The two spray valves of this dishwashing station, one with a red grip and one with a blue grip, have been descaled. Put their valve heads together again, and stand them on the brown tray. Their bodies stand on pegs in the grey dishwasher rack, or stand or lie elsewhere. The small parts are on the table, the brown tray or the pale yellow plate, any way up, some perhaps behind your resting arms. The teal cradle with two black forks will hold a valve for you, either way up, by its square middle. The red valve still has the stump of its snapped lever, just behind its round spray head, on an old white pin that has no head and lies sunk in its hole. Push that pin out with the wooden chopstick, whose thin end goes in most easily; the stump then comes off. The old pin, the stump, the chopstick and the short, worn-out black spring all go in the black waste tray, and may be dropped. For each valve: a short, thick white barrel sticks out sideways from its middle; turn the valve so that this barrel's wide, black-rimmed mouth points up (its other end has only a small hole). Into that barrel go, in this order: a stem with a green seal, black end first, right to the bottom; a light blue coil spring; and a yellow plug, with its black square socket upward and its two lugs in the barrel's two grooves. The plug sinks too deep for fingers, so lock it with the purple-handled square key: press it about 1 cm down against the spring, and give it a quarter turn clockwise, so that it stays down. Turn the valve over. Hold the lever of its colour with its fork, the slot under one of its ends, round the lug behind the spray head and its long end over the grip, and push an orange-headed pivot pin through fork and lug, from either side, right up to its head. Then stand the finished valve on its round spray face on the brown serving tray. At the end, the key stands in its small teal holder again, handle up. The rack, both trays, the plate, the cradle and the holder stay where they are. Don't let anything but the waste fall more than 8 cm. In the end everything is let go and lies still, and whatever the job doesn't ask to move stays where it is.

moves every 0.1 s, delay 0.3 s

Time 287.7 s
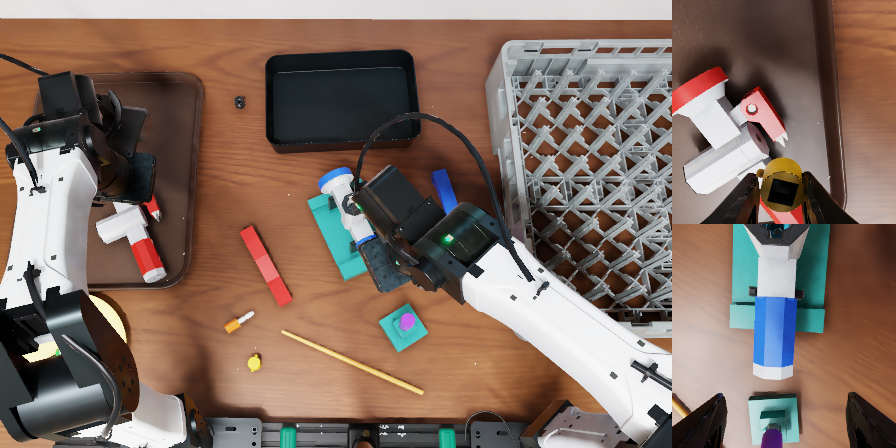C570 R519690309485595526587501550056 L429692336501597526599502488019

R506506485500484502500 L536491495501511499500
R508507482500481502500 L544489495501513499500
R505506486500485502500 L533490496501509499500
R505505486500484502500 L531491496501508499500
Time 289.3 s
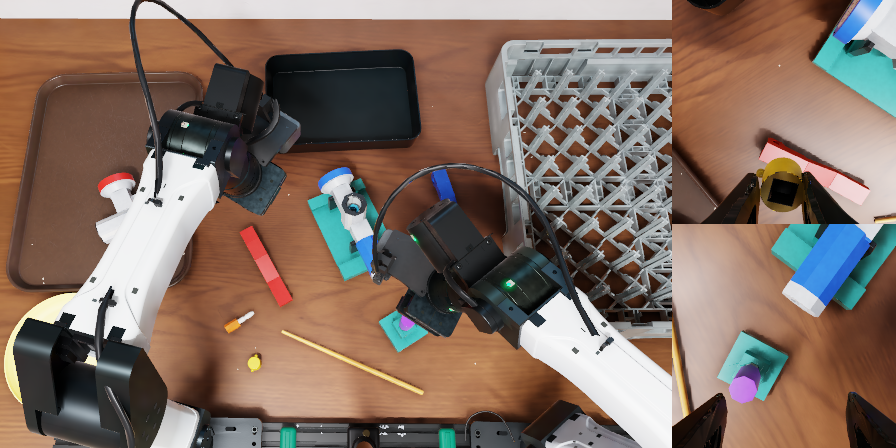C570 R527693296472594518546496589056 L475685333513596523583502444019

R504516482497485501500 L538489506503509499500
R504518480497484501500 L545489504503511498500
R502514484497487502500 L537491503502509499500
R499515488497491503500 L533497501500509499500
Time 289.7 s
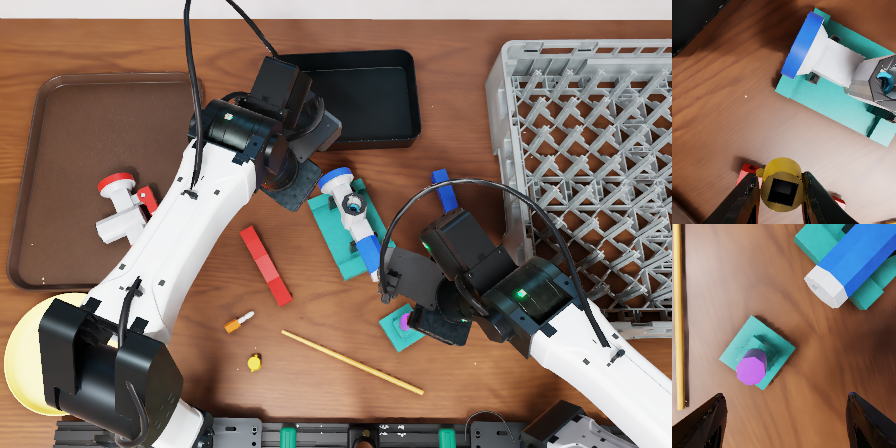C570 R528695293470594515533496594056 L488683334516596523577503436019

R496516492497495503500 L530502500499508500500
R496517492497497502500 L530504499499508500500
R496517492496498502500 L527503498499508500500
R498516491495498501500 L520499501500506499500
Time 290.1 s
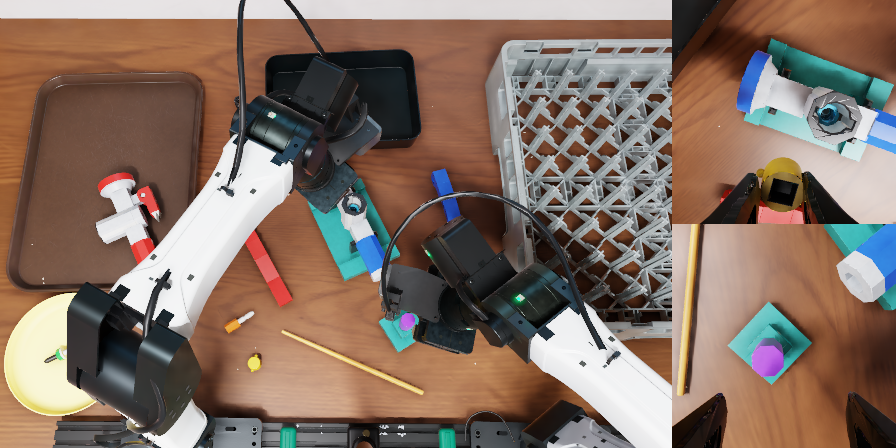C570 R529698291469594512525496597056 L498683333518596522570503429019

R498513490495498501500 L513500502501504499500
R498510491496498501500 L509502502501503499500
R498509491496498502500 L508505502
R498509491496499501500 L507508501500502499500
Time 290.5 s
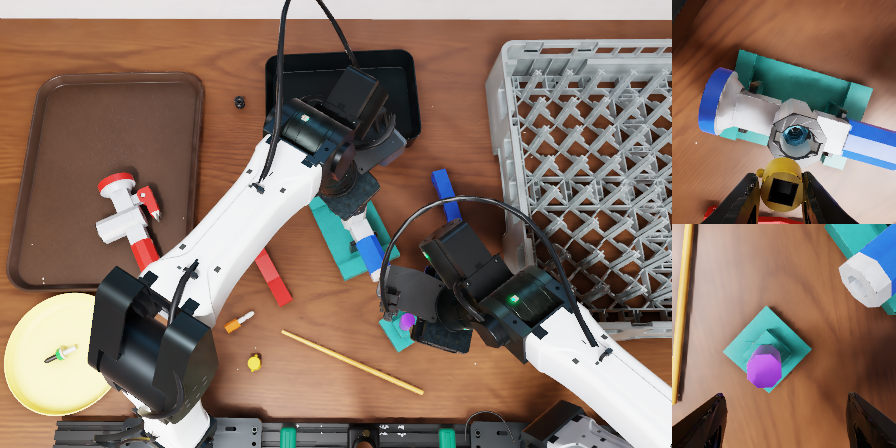C570 R528701291469594512525496597056 L504686331518597518566502425019

R499509491496499501500 L505511498498502500500
R499506493496499501500 L504513497497503501500
R499504496497499501500 L505514497498503501500
R499502498 L505513497498503500500
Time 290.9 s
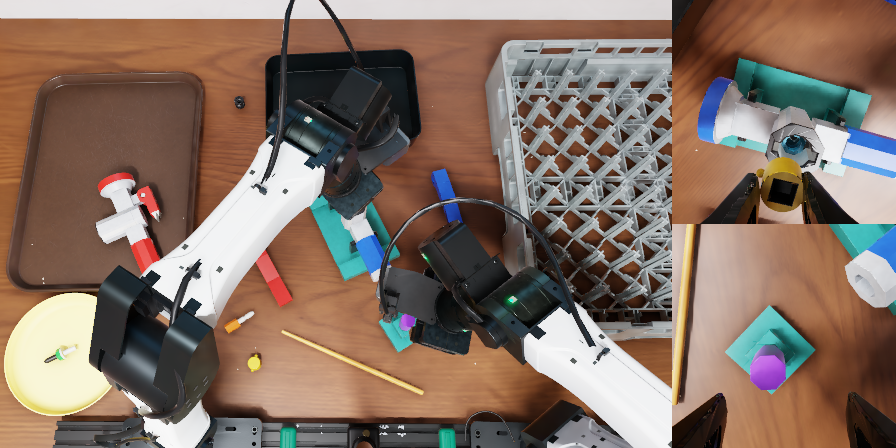C570 R528702290469594511524497597056 L505686332519596519565502424019

L505510497498502500500
L504507499
L504506499
L504506499
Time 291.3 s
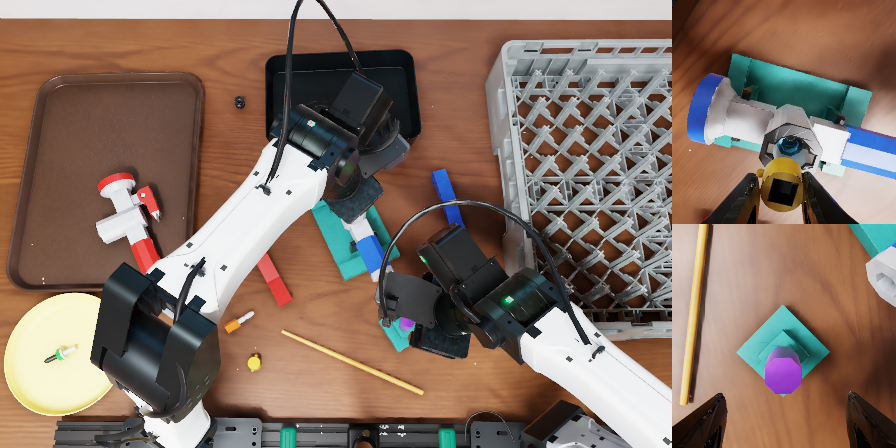C570 R528703289468594507523500597056 L505688331518597518565502424019

L505506499
L504505499
L503503499
L502501499
hold
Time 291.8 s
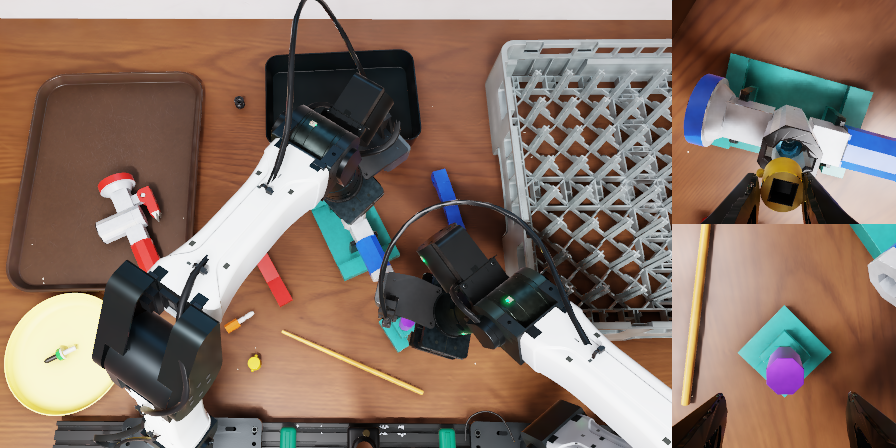C570 R528703289468594507523501597056 L506690331518597517565502424019

hold
hold
hold
L501503500
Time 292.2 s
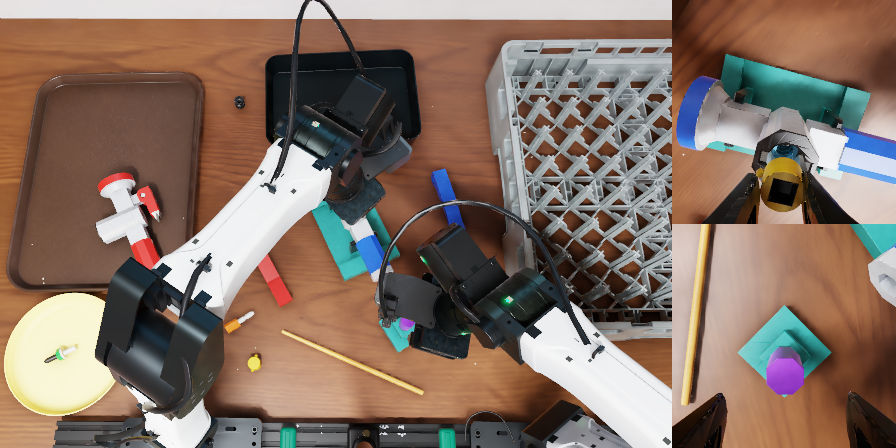C570 R528703289468594507523500597056 L506690331519597517564501423019

L502505499
L503507498
L502505498
L500503500
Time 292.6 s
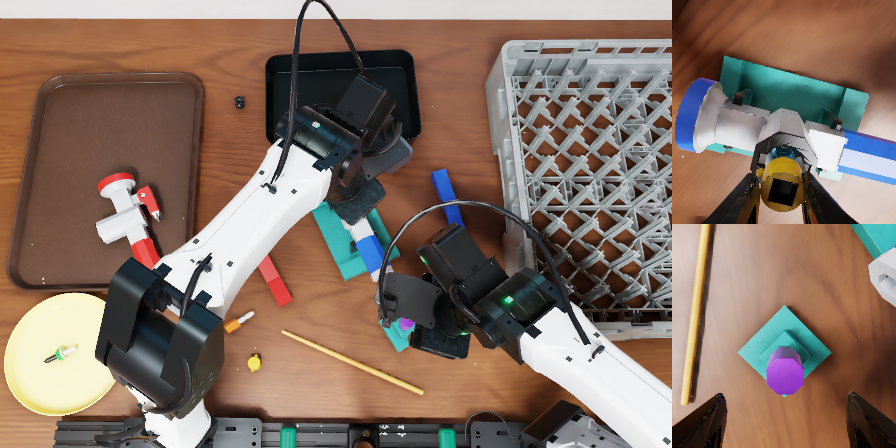C570 R528703289468594507523500597056 L506691331519597517564501423019

L499501501
hold
L497502502
L494503504
